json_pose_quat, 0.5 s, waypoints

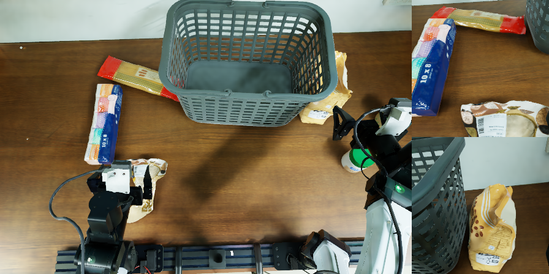R 325 -349 250, 95 7 -30, 3 -99 -14, 119. L 226 241 139, 90 -2 -44, -3 -100 -2, 114. Camera 23 24 894, 36 0 -93, -2 -100 -1
{"right": {"position": [0.325, -0.349, 0.250], "rotation": [0.066, -0.807, 0.027, -0.586], "gripper": 0.119}, "left": {"position": [0.226, 0.241, 0.139], "rotation": [0.001, -0.849, 0.018, -0.528], "gripper": 0.114}}

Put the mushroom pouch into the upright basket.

{"right": {"position": [0.375, -0.388, 0.282], "rotation": [0.077, -0.840, -0.008, -0.537]}, "left": {"position": [0.219, 0.234, 0.148], "rotation": [-0.001, -0.881, 0.014, -0.472], "gripper": 0.113}}
